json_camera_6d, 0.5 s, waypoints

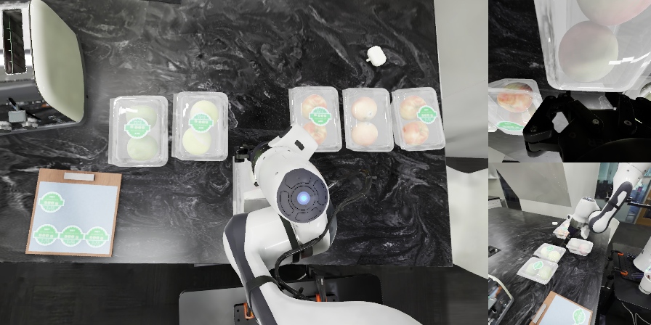R 38 -37 670, -11 -23 97, -99 3 -10, 68. Camera 700, 11 -13 -99
{"arm": {"position": [0.038, -0.037, 0.670], "rotation": [0.002, 0.972, 0.234, -0.994, 0.027, -0.103], "gripper": 0.068}}

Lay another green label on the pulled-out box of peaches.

{"arm": {"position": [0.024, -0.016, 0.594], "rotation": [0.162, 0.967, 0.197, -0.981, 0.180, -0.079], "gripper": 0.068}}
